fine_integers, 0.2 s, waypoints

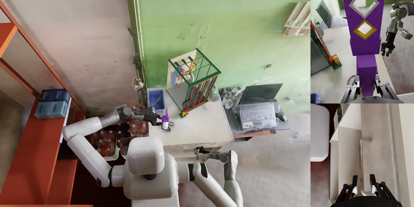R 208 -343 -58, 38 58 -72, 88 3 48, 25. L 361 -79 200, -6 -91 -42, -100 7 -1, 30. Camera -133 -25 1241, 52 -1 -85, -5 -100 -1
20800,-34316,-5812,-18038,-21868,-11352,2475,36094,-7920,20034,14562,-15657,9386,2976

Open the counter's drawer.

20819,-33916,-6412,-18067,-21816,-11247,2431,36074,-7964,20107,14528,-15578,9500,0
